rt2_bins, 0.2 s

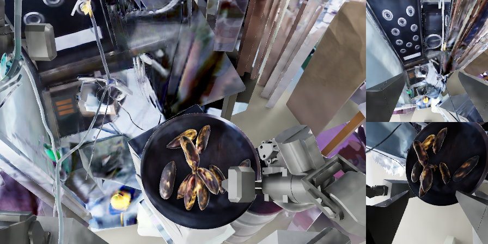R 131 -137 133, 22 59 -77, 20 -80 -56, 79. L 355 317 307, 80 3 -60, 3 -100 0, 86. Camera -81 -28 810, 46 3 -89, 6 -100 0

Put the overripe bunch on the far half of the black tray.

0 132 136 123 127 127 129 37 128 128 128 128 128 128 0
